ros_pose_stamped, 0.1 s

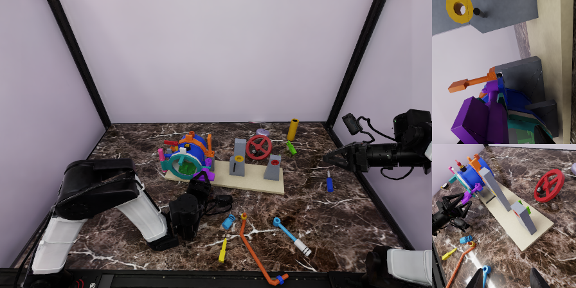R 262 -328 217, 45 76 -47, 67 -63 -39, 42. L 293 44 83, 99 -14 -5, -1 23 -97, 55. Camera -173 -25 634, 76 3 -65, 2 -100 -2
right_pose: {position: {x: 0.2624, y: -0.3275, z: 0.2173}, orientation: {x: -0.821, y: -0.246, z: -0.378, w: 0.350}}
right_gripper: {position: 0.0419}
left_pose: {position: {x: 0.2933, y: 0.0436, z: 0.0834}, orientation: {x: -0.407, y: 0.598, z: -0.467, w: 0.508}}
left_gripper: {position: 0.0546}

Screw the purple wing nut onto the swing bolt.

right_pose: {position: {x: 0.2624, y: -0.3275, z: 0.2172}, orientation: {x: -0.821, y: -0.247, z: -0.378, w: 0.350}}
right_gripper: {position: 0.0421}
left_pose: {position: {x: 0.2844, y: 0.0403, z: 0.0930}, orientation: {x: -0.420, y: 0.578, z: -0.493, w: 0.496}}
left_gripper: {position: 0.0548}
